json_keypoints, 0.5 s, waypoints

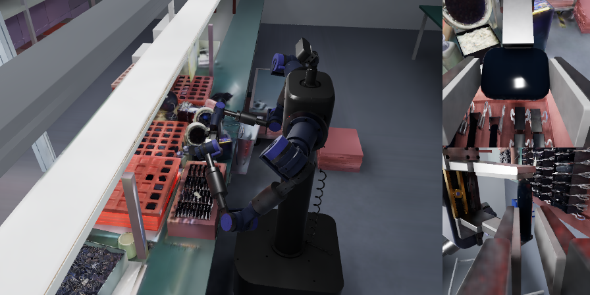R 396 -132 118, 1 97 -26, 0 -26 -97, 10. L 399 -98 118, -2 -85 -52, -100 2 -1, 44. Camera 108 1551 1277, 12 -82 -56, -99 -14 0
{"right": {"points": [395.2, -248.2, 149.4, 395.9, -128.5, 132.5, 395.8, -136.3, 103.7]}, "left": {"points": [400.7, 4.6, 181.1, 366.9, -96.8, 117.8, 430.6, -98.3, 118.4]}}

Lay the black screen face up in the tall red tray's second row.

{"right": {"points": [395.0, -248.4, 150.3, 395.3, -127.0, 139.3, 395.2, -138.0, 98.6]}, "left": {"points": [401.3, 4.5, 181.1, 370.6, -96.8, 118.0, 426.8, -98.3, 118.1]}}
